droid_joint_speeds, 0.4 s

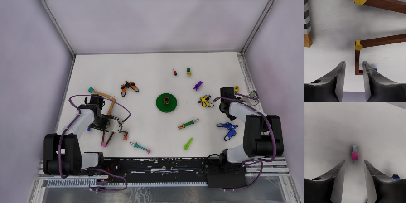R joints -2 86 38 -21 43 62, 272 -408 38, 24 -69 -69, -95 -32 -1, 33. L joints -2 75 38 -46 1 103, 223 330 38, 11 -2 -99, -96 26 -12, 28. Camera -150 17 968, 48 2 -88, -1 -100 -3

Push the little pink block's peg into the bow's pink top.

[-0.07, 0.05, -0.04, 0.16, -0.03, -0.09, 0.61, 0.00, 0.06, -0.06, 0.11, 0.00, 0.00, 0.68]
